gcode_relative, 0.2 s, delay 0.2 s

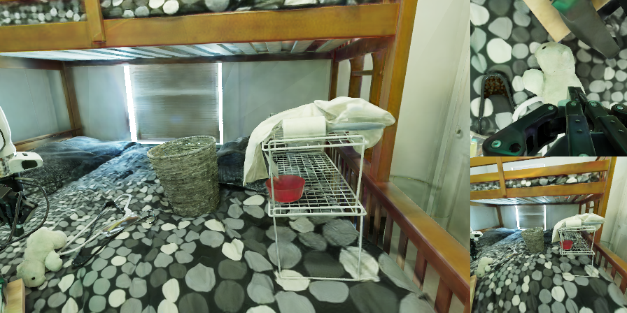R 123 341 138, 1 9 -100, -79 62 5, 3. Camera 219 -483 514, 58 76 -29, 79 -61 -2

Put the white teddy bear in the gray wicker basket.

G91 G1 X1.1 Y-2.2 Z-19.4 A0.4 B-0.2 C0.4 S62.3
